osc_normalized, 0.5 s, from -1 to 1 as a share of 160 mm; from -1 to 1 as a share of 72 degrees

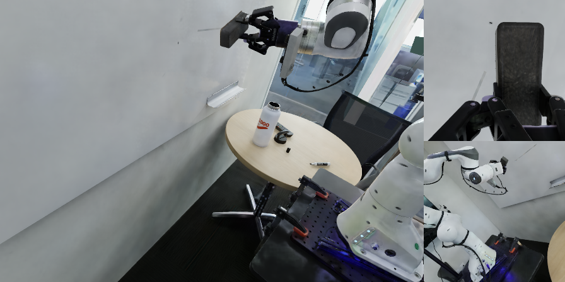R 567 -2 570, 92 37 -12, -5 40 91, 42. Camera 165 678 685, 42 -71 -56, -77 -61 19

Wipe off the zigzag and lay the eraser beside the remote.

[0.013, -0.154, -0.103, 0.046, 0.054, -0.023, 0.94]
